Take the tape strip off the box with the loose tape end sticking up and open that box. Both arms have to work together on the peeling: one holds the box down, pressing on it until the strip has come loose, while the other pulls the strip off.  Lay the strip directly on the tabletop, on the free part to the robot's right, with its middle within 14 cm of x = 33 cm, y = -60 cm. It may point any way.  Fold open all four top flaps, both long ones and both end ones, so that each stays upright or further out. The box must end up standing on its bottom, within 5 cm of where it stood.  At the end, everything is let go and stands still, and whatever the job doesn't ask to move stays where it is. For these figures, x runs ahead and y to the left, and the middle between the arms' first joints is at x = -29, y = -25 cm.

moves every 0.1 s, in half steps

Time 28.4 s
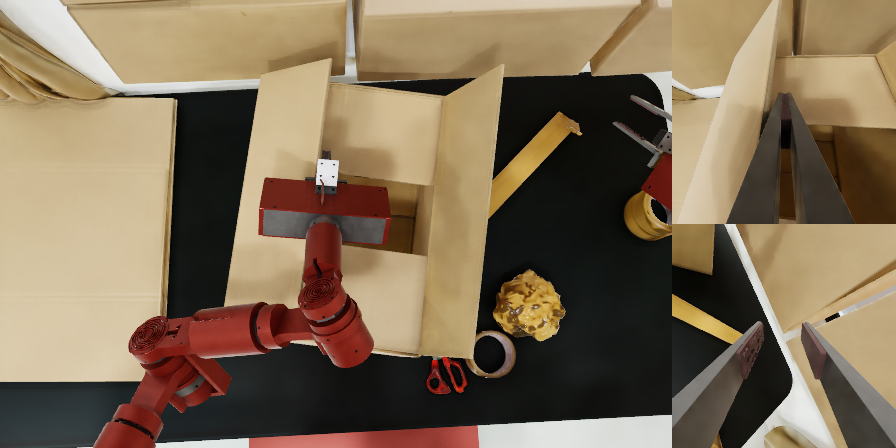C579 R614745345454553571539440570039e632744239 L493727321500569572600507493000e440713253

L480482504500502497500e492506499
L480480504e492508499
L479482503
L479480503502502499500
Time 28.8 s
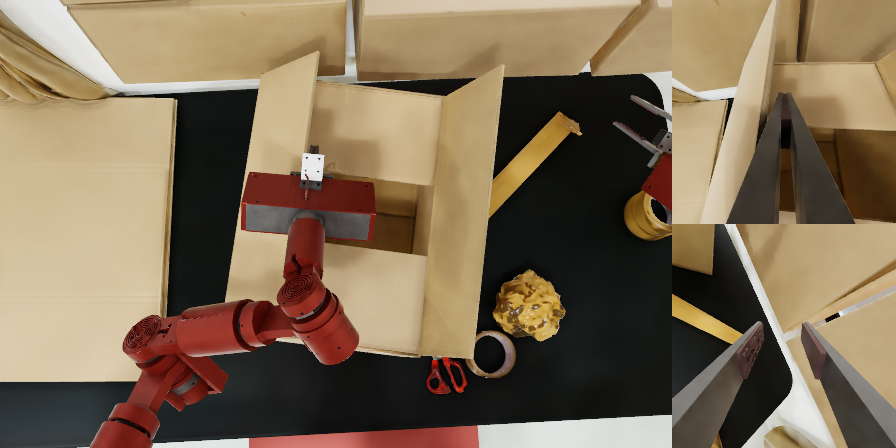C579 R614745345454553571539440570039e632744239 L489723322502569573600505492000e438713253

L480480504
L480482504502502499500
L489488502
L486492502
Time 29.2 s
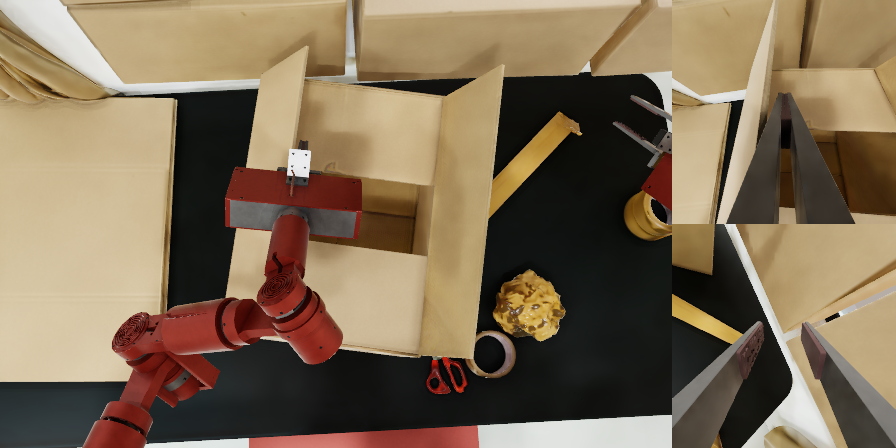C579 R614745345454553571539440570039e632744239 L485720323504568573599505491000e434712254

L479488503499502498500
L474486504500504497500
L476486502
L474486504502502499500
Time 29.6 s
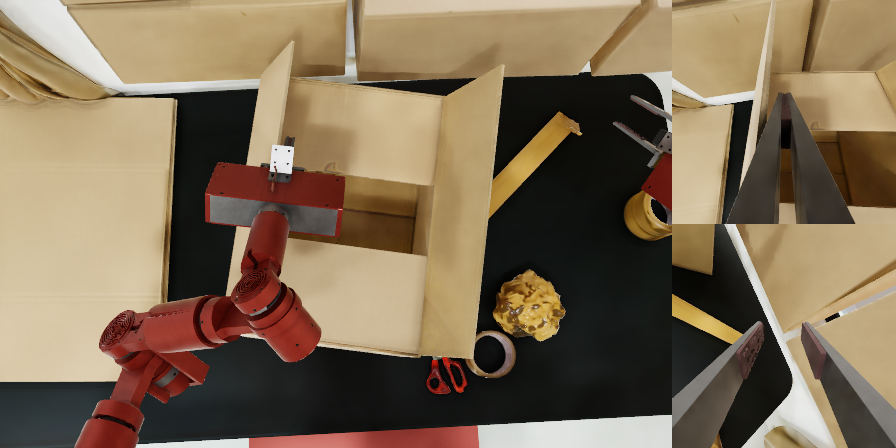C579 R614745345454553571539440570039e632744239 L480717323506568573599503489000e430712255

L475486505
L475486505500502497500
L474490504
L471494503502504499500
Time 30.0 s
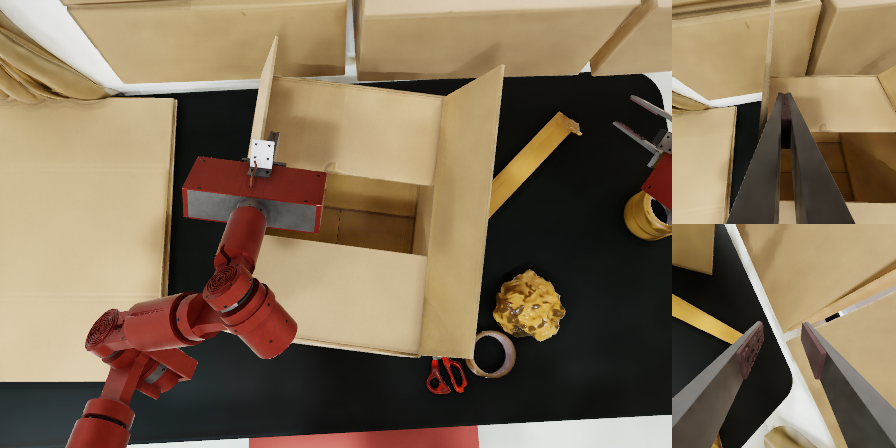C579 R614745345454553571539440570039e632744239 L475714324508567573599502487000e425712255

L473494505
L473496505500502497500
L474494504
L471494503500504497500
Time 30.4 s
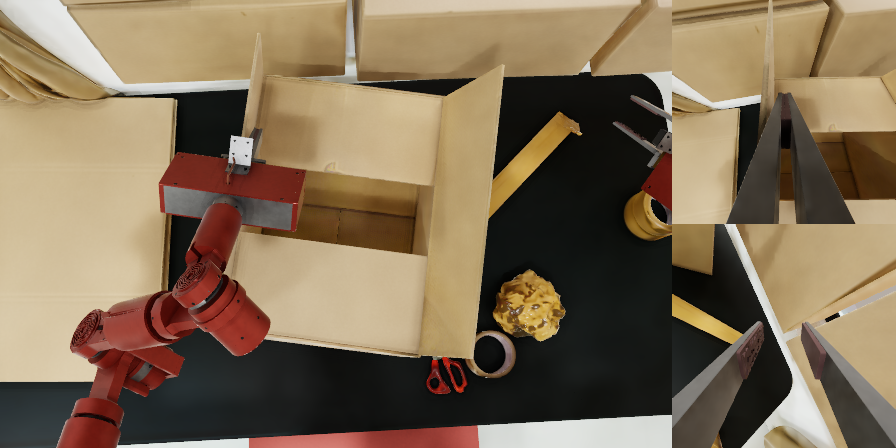C579 R614745345454553571539440570039e632744239 L469713325511567574599501485000e420713255

L471494503
L473498505502502499500
L473500505502502499500
L471504503500504497500
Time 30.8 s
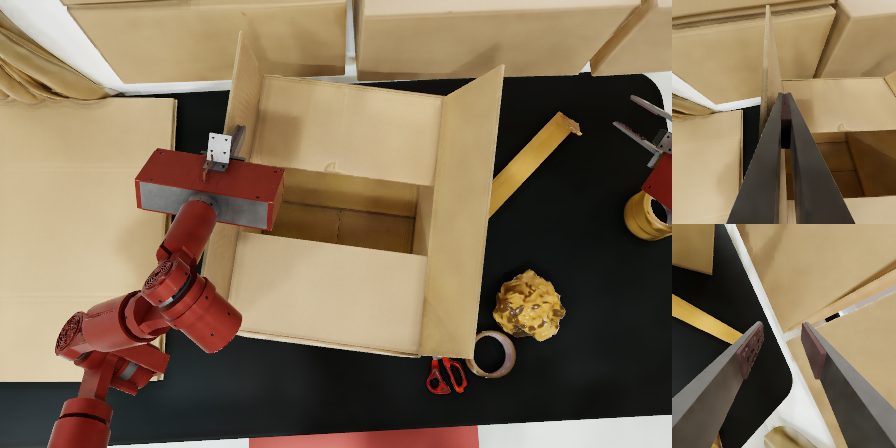C579 R614745345454553571539440570039e632744239 L464713326514566574598499482000e415714254

L471502503e486520493
L471502506500502497500e491520492
L473502505500502497500
L473502505500504497500
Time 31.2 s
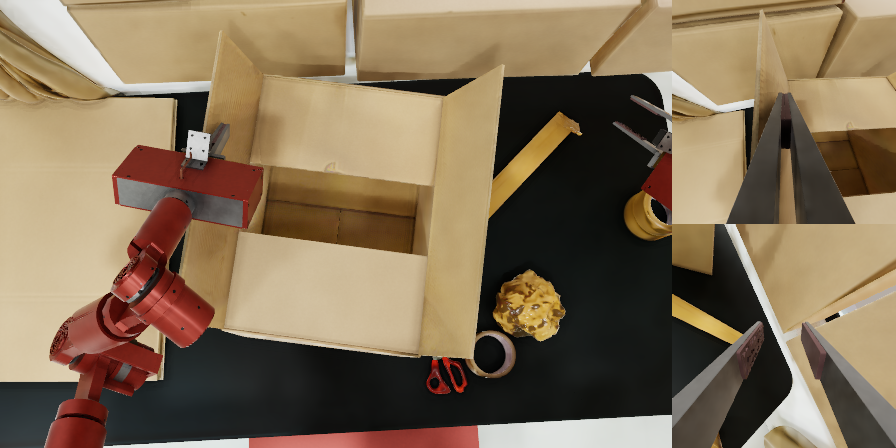C579 R614745345454553571539440570039e632744239 L458713327517566573598497480000e412717253

L483502502
L500492500
L514482498
L519476497e532488507
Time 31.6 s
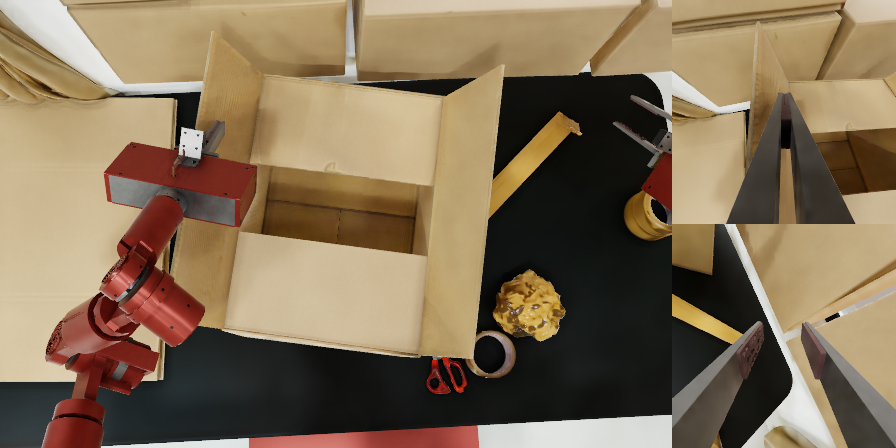C579 R614745345454553571539440570039e632744239 L458711327518566573598497479000e411716254

L519476497e534490505
L519478497
L519478497
L519478497
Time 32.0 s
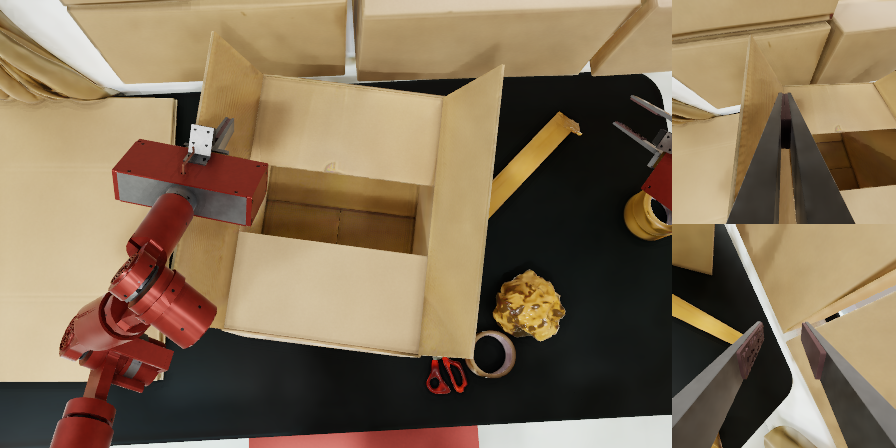C579 R614745345454553571539440570039e632744239 L462706326518566573598497479000e417713255

L517476498
L510486499
L503496500
hold
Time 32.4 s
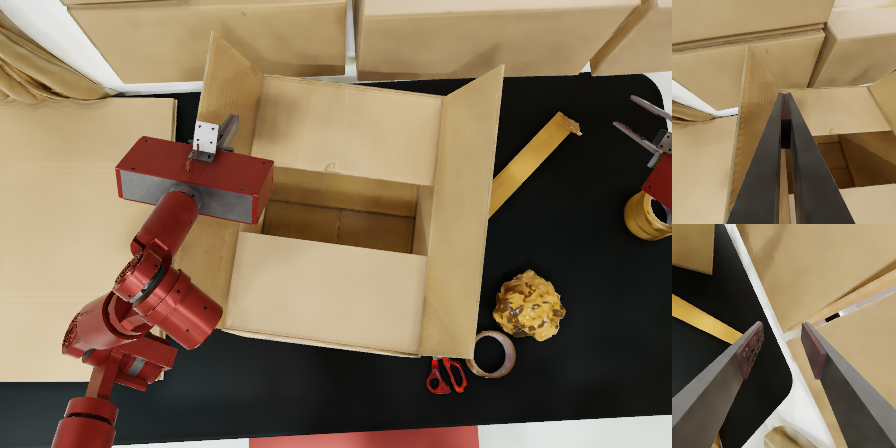C579 R614745345454553571539440570039e632744239 L463703326518565574598497479000e418710256

hold
L513510497500504503500e500500500
L543536492492514509500e497494503
L572572480483526517500e495486504
L586602465476532521500e491484505
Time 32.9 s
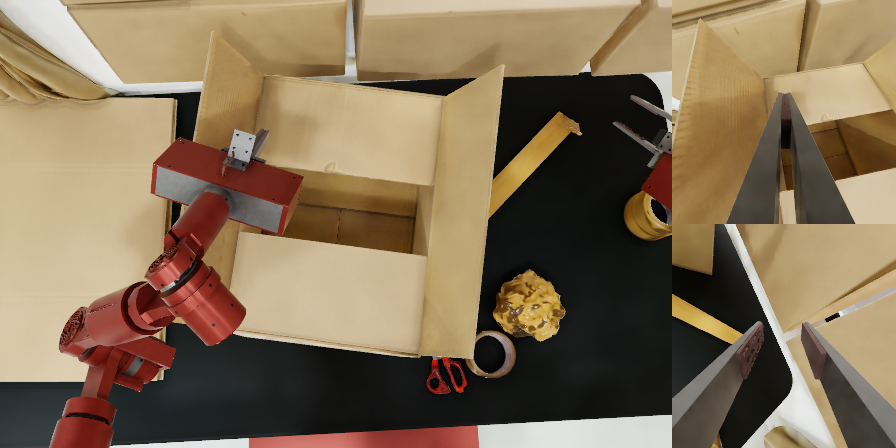C579 R614745345454553571539440570039e632744239 L475715323521573565594503466000e418709256

L582628454470532520500e491482505
L561638445467528520500e490482503
L538630443467520517500e493482504
L519604452472512513500e494486502
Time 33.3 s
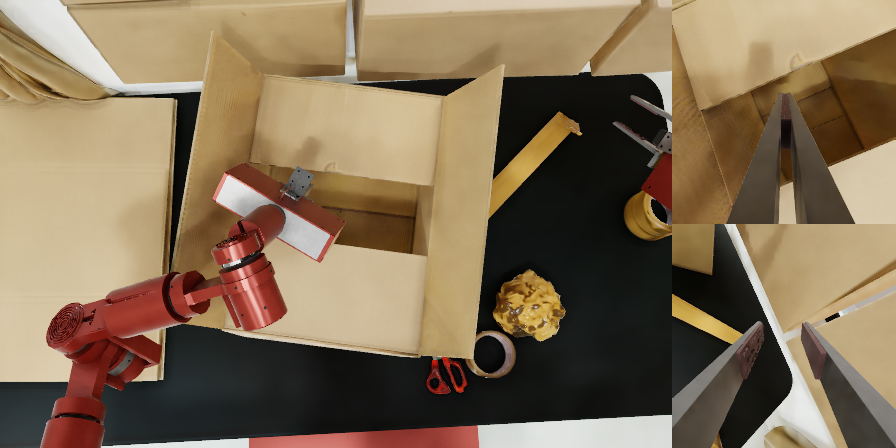C579 R614745345454553571539440570039e632744239 L486742311520589542586505449000e416705257

L505564469484506509500e497490503
L501524489494502502500e497496500
hold
hold
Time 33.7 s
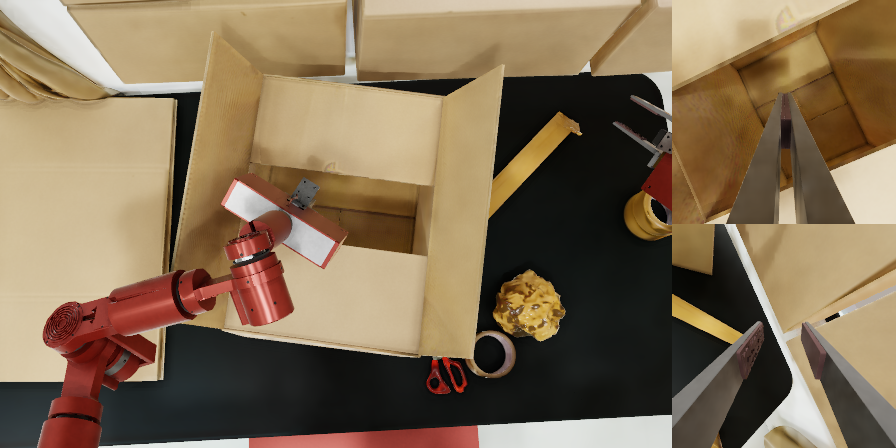C579 R614745345454553571539440570039e632744239 L487748309518591537585504447000e416705257

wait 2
L502504511
L503508521
L504510526e527526495
L504510526e534532494
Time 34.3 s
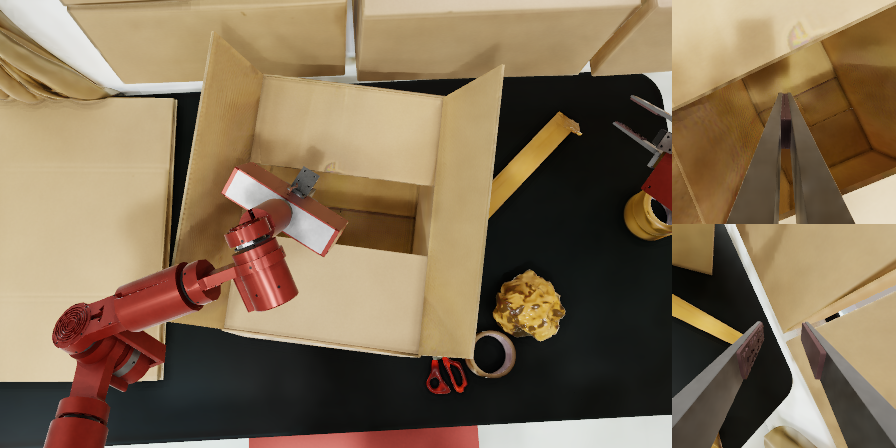C579 R614745345454553571539440570039e632744239 L487749313519591537585505447000e419707257

L504514523
L505510525
L505510525e532516494
L505508525e533522493
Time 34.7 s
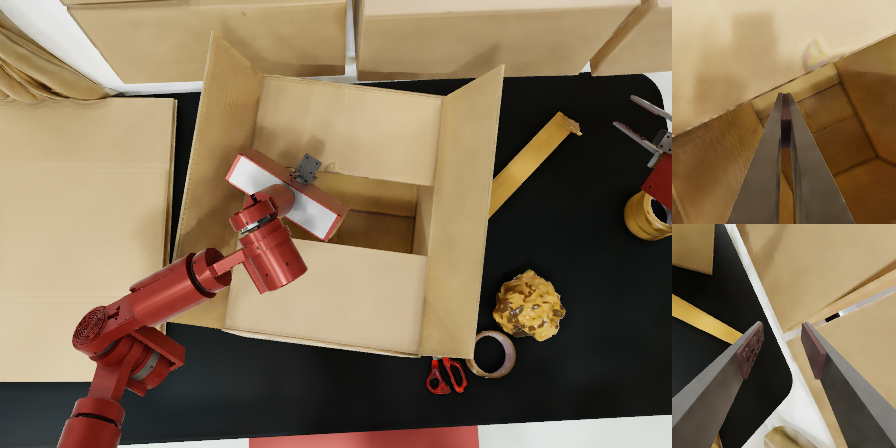C579 R614745345454553571539440570039e632744239 L488751319518591537585505447000e423709256

L505496515
L502478509503500500500
L501472507
L501472507
